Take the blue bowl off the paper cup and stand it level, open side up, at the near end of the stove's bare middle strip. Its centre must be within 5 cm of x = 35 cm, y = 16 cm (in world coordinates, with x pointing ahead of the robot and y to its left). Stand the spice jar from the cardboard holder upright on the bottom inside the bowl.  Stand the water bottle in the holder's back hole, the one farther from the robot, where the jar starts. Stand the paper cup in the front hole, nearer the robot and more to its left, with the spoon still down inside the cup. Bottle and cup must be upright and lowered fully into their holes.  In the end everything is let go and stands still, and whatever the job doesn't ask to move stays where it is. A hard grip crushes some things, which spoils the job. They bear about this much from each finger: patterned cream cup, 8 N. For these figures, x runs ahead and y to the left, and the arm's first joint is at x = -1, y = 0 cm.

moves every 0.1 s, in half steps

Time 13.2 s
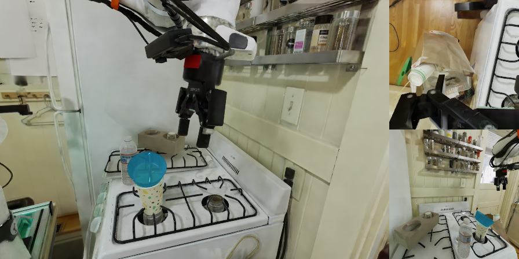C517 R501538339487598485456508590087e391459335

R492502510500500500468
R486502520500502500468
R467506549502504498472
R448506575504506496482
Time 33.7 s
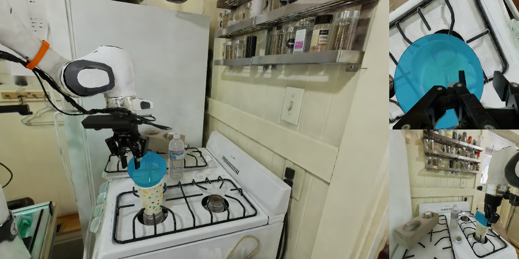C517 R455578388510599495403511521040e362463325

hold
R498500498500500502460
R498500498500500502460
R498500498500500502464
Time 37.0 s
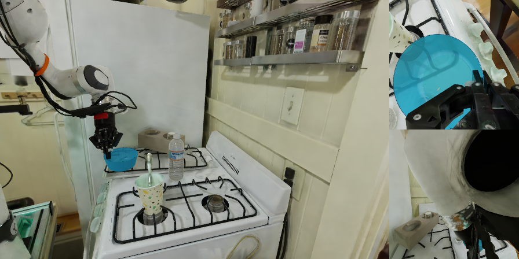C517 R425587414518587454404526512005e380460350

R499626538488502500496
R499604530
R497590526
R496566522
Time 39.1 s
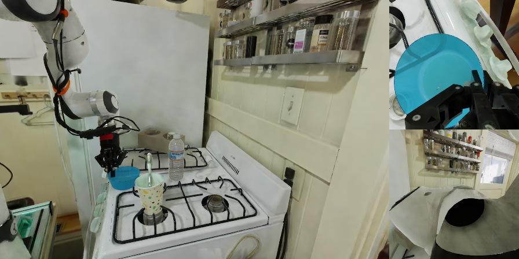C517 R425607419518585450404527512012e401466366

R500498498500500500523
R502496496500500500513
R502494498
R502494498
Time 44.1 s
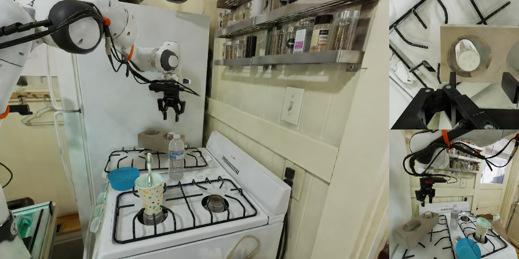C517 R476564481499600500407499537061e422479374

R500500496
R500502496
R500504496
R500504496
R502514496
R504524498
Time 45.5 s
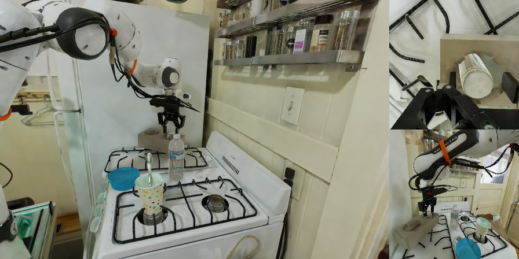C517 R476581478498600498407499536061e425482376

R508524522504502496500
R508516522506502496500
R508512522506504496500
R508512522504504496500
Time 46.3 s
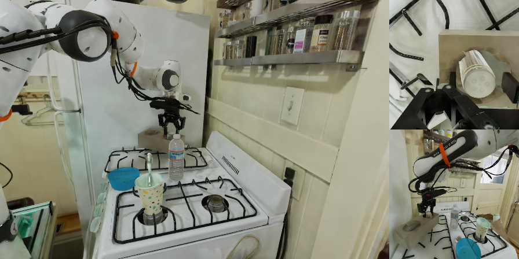C517 R477583480499600500407500537061e426483376

R504506508
R504500504
R504496502
R502494502
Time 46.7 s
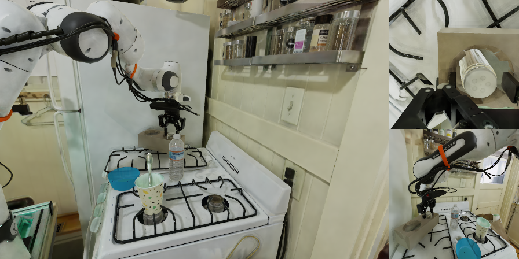C517 R477584481500600500407500538061e426483377

R502496502
hold
hold
hold
hold
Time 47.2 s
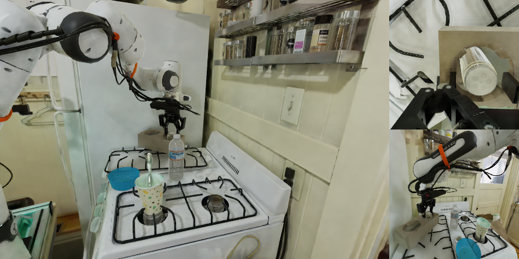C517 R477584481500600500408500538061e426483377

R498500500500498500460
R498500500500498500460
R498500500500498500460
R498500498500498500460
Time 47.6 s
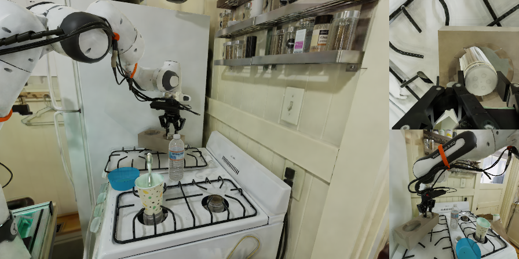C517 R477584481500600500407500538042e426483377

R498500498500498500460
R498500498500498500460
R498500498500498500460
hold
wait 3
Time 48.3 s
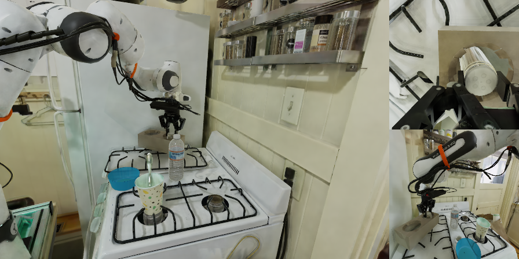C517 R477584481500600500407500538042e426483377

R498488498
R498478498
R498444498
R500412498
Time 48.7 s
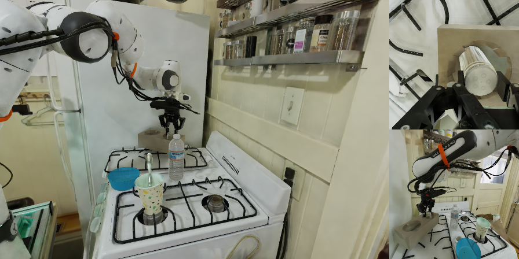C517 R477583482500600501407500537042e426483377

R500372494498504502490
R496346490498506502490
R483354474500512504490
R471374463500516504490
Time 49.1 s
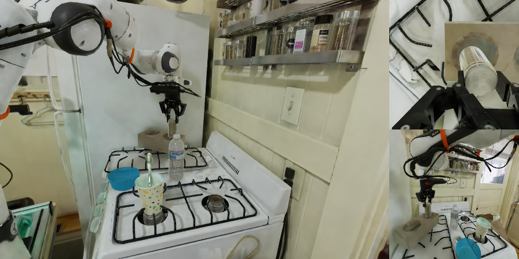C517 R478564481502600500408501539042e422479374

R450418431500520504490
R436454405500524504490
R417488368498530504490
R405506344498534502490
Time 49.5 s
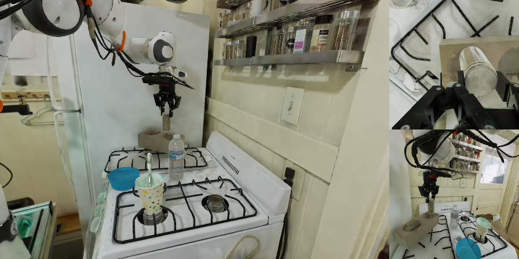C517 R470556471499600500411499546042e413471367

R398514328500534498490
R394516320502534496490
R394516314502534494490
R396516312502534492490
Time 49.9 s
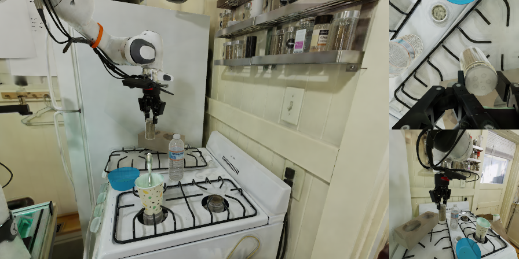C517 R455560450496600498417498556042e394462354

R402522316504534492490
R408528322506534492490
R423552350506534492490
R435572373508534492490
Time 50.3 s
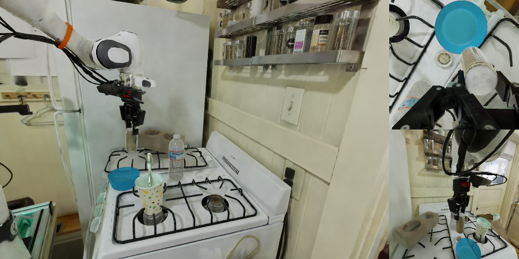C517 R442565428497600497426500567042e373460342

R456584413508530492490
R473590443506528494490
R485570470506522494490
R494552488506518496490
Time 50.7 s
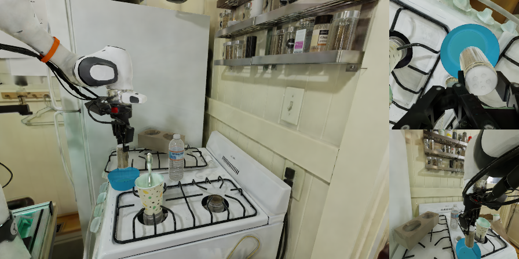C517 R438578418499600498432501573042e366461338

R496526500506514498490
R498512506506512500490
R498504508506512500490
R498502510506510500490
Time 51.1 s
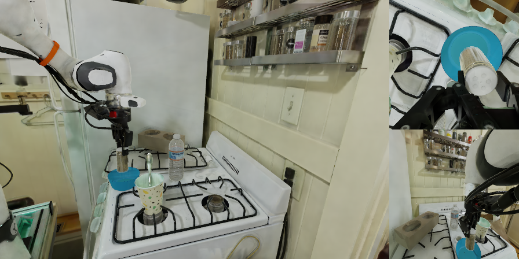C517 R438580417500600498433501574042e366461338

R498502508506510500490
R498502508506510500490
R498502506504508500490
hold
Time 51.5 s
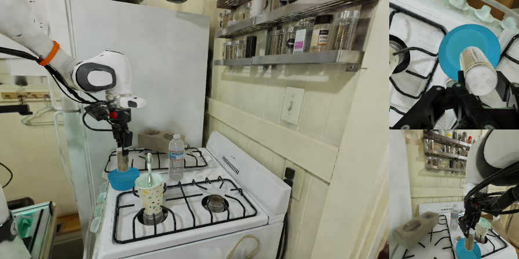C517 R438580418500600500436500577042e366461338

hold
hold
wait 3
R502510498
R502522496
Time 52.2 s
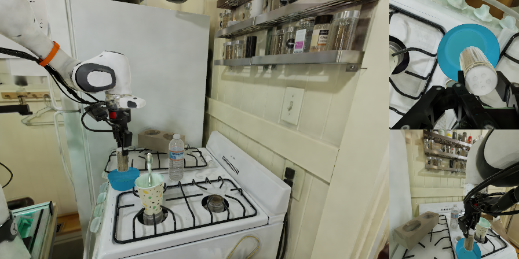C517 R437581419500600501436499577042e367461339

R502548494
R502568494
R502574496
R502570498
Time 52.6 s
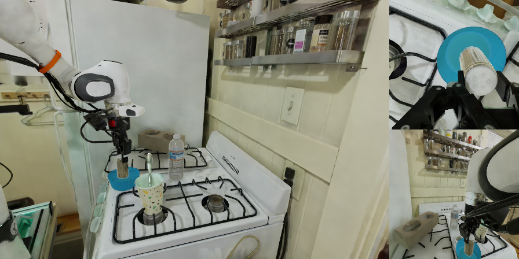C517 R437589418501600501436499577042e370460341

R504554500
R506538500
R508522500
R510512500
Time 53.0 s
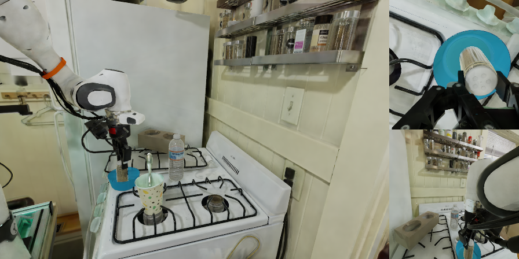C517 R436594418499600502437498577042e374460344

R510506498
R510504498
R510502498
R508502498
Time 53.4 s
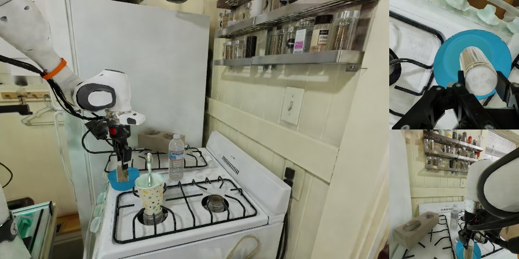C517 R437594418499600501437499577042e375460344

R508502498
R506502500
R504500502
R502500504
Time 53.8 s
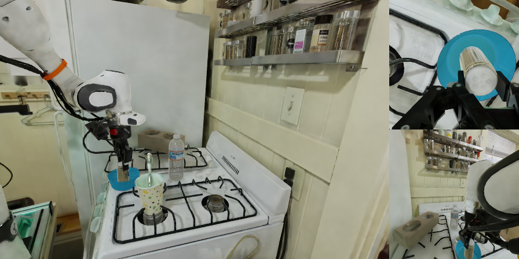C517 R438595417500600500436500577042e375460344

R500498506
R500498504
hold
hold
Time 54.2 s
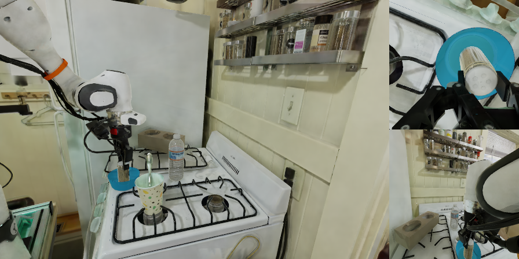C517 R438595418500600500436500577042e376460344

hold
R500500500500500500523
R500500500500500500523
R500500500500500500523
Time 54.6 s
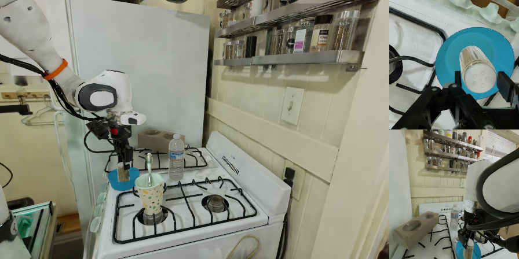C517 R438595418500600501436500577054e376460344

R498500498500500500515
R498500498498500500506
hold
hold
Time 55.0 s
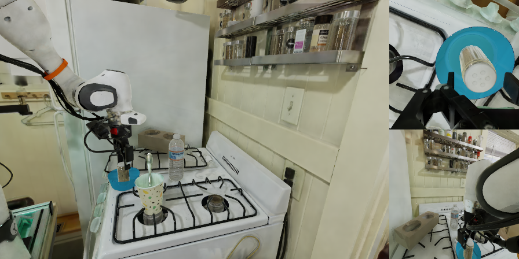C517 R438595418500600500436500577065e376460344

hold
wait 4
R500490498
R498480498
R500448498498500504500
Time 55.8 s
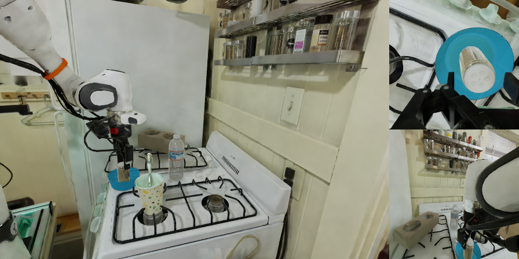C517 R437594418499600499436500577065e375460344

R502420498498502504500
R518386498492504512500
R532366497486504520500
R566374501483504528500
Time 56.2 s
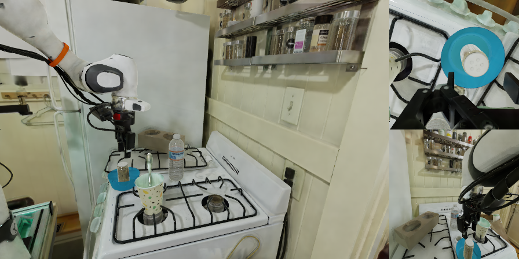C517 R440580417493600493438501579065e374460342

R596390504481504532500
R628424509479504536500
R650454517479502540500
R660480511479502544500
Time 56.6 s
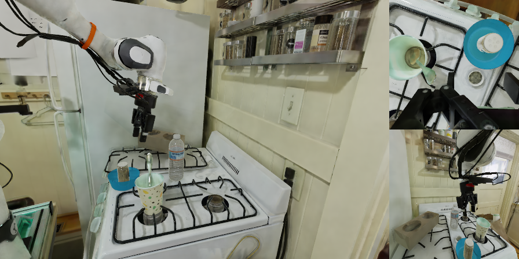C517 R453565415483597484441503581065e384459346

R662494502479504548500
R642512477479504548523
R621522457479502548523
R587544432479502546519
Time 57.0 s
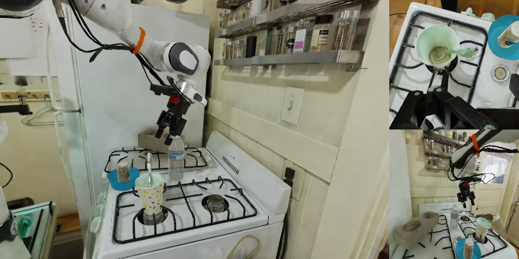C517 R476565407459587472446502584082e416468355

R562558415479500544510
R538580423481500540500
R521594438481500538500
R507596468485498532500
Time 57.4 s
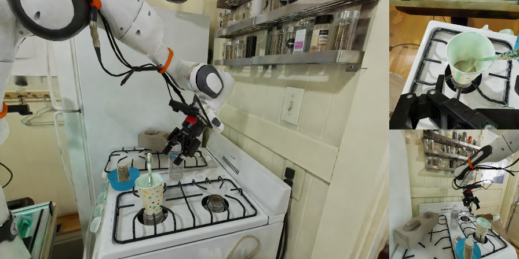C517 R482577393443573464449502586088e432478357

R498592490489498528500
R496570506494496522500
R498548512496496514500
R500522514498496508500
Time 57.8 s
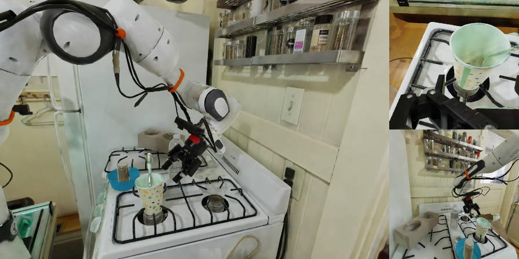C517 R482588391435565461449501586088e440486359

R500504516500496504500
R500496514
R500494514
R498498512
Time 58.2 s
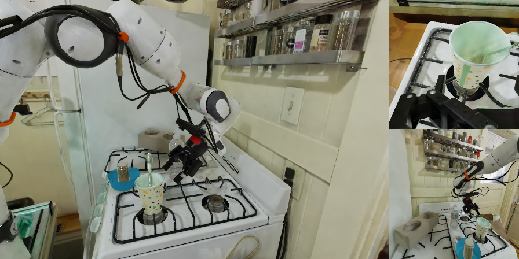C517 R482589391435565461449500586088e441487360

R496500512
R496500510
R496502508
R498502506
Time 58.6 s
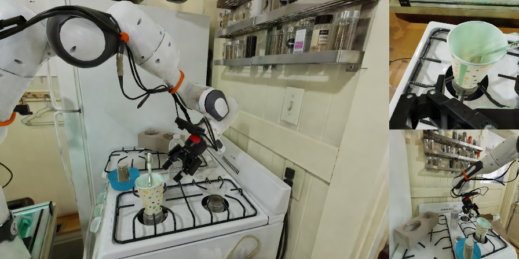C517 R482588392436565459448502585088e441487362

hold
hold
hold
hold
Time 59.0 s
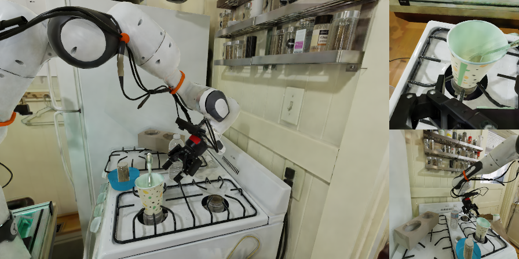C517 R482589393435564460447500585088e441488362

hold
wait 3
R490506492
R482514486
R467528477500502500500
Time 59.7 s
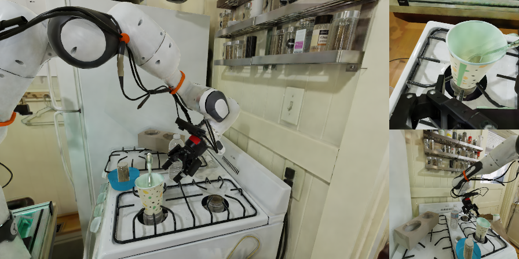C517 R481589392434564460448500585088e441488362

R453544469
R445552465500504498500
R443554463502506496500
R447542465502506494500
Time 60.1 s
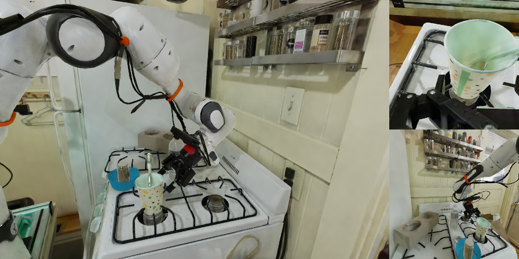C517 R475596389432561460449499586088e441487361

R453532469502506492500
R463520475502504490500
R470512481502502490500
R478506486502502490500
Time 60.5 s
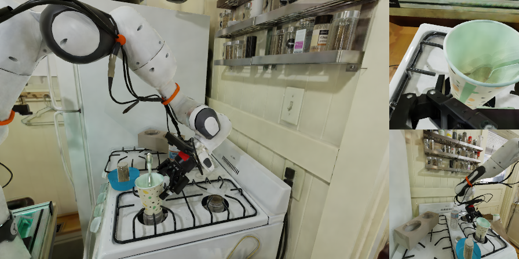C517 R471600386431561461450498586088e440486360

R484502488502502490500
R488500490502502490500
R490500492500502492500
R492502492500502492500
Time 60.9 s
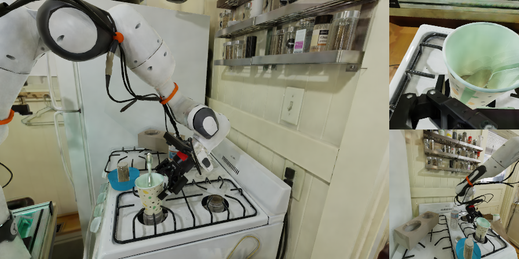C517 R471600386432562461450499586088e439484359

R492502492500502492500
R490502492500502492500
R490500492
R492500494
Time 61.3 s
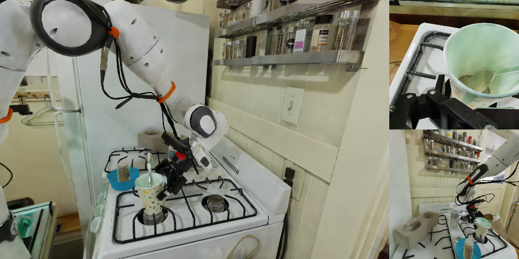C517 R470600385434564462450500587088e437483359

R494500498
hold
hold
R502504502
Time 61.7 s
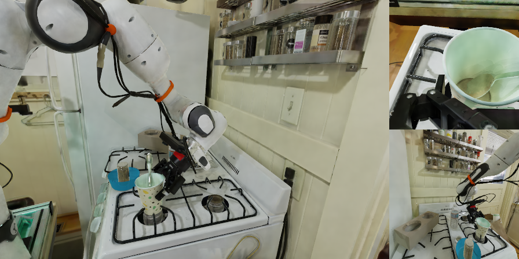C517 R469600385434565462450501587088e436481358

R504502502
R504502502
R504502502
R504502502
R504502502
R504502504
R504502504500500502493
R504502504500500502493
R504502504500500502495
hold
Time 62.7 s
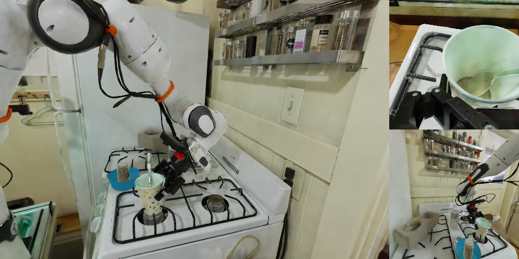C517 R470600385434565462450500587080e437482358

hold
hold
R498496498
R496496498
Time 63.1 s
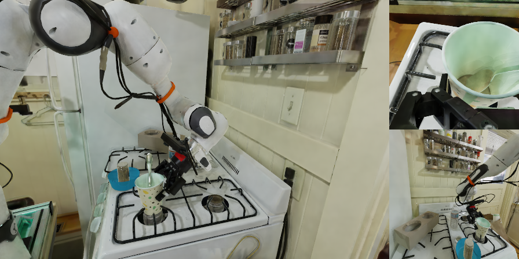C517 R470601385434565462451500587080e437482358

R496494498
R496494498
R498490498
R500486500
R500480500
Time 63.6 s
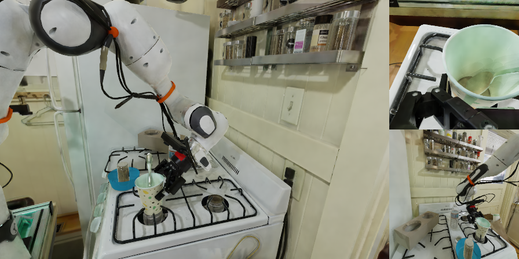C517 R470600385433564462451500587080e437482358

R500474500
R498468500
R498462500
R496444498
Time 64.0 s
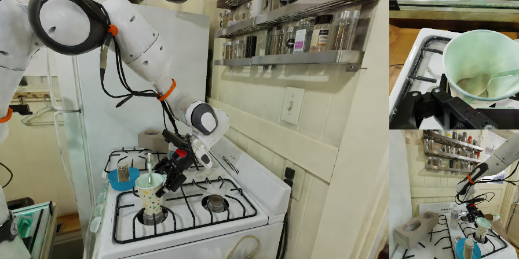C517 R470597385432563462451500587080e437482358

R496428498
R496414498
R496404498
R494396502502506498500
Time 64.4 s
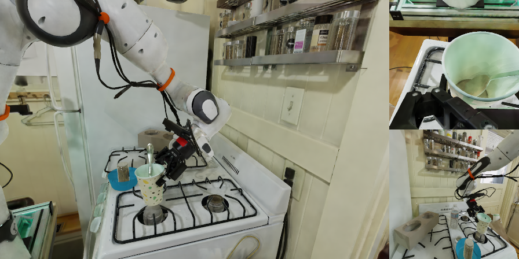C517 R470588386432563462451501587080e434479357

R492390506504512498500
R490388522502522498500
R489388536500528498500
R485404560500532500500
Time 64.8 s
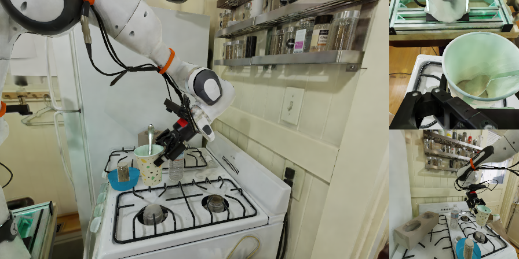C517 R469570390428563470461499592080e429475355

R484418580498532500500
R480444598498532500500
R478462612496530500500
R477476623496528500500
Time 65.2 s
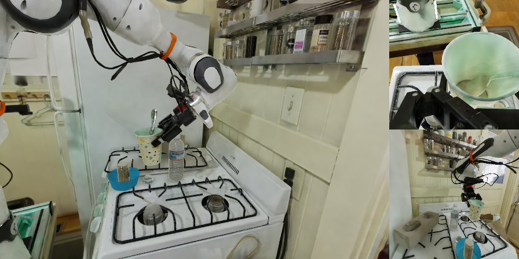C517 R466560405424563483476497597080e428474356

R477486627494526500500
R481492630494526500500
R485498630496526500500
R489500634496528500500
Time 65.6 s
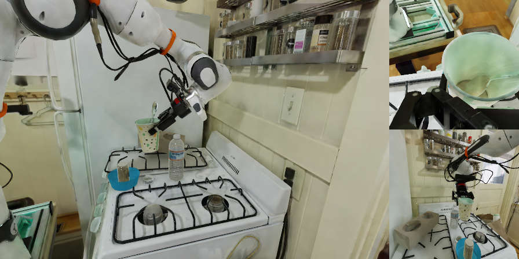C517 R461557423421561492488498599080e429476360

R491502636498530498500
R491502636498530498500
R489502636498530498500
R489500636496530498500
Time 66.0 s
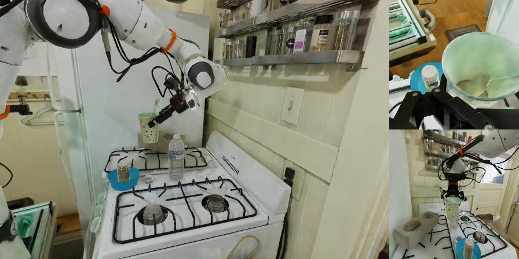C517 R458556442420560502501498600080e430479364

R489500638496530498500
R489500640496530498500
R489500640496530498500
R489500640498530498500
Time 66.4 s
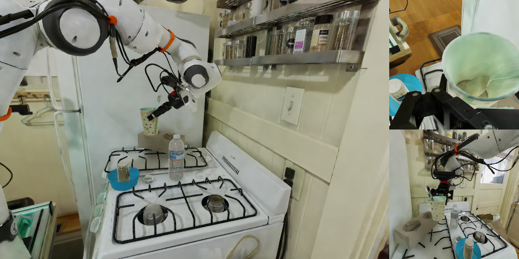C517 R454554461420559512515499599080e431482369

R489500640498530498500
R489502634498530500500
R491504630496530500500
R493514616496528500500
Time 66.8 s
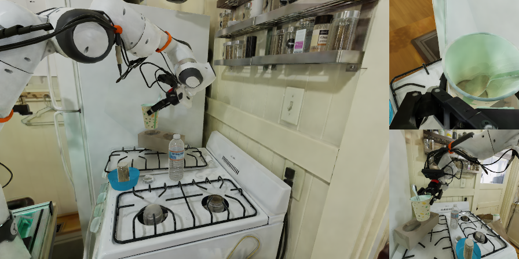C517 R451553479422558522527499596080e431485374

R496524604498528500500
R500536578498524500500
R503544556498524500500
R507540536498518498500
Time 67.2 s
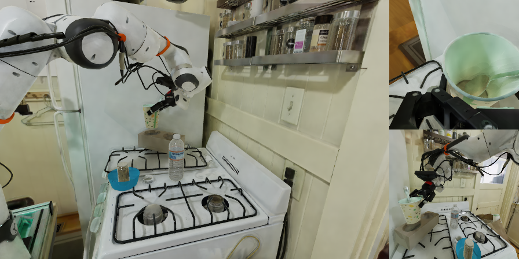C517 R450557490424558530536500593080e431488378

R506536522498516498500
R502526512498512498500
R500518508498510498500
R500514506496508496500
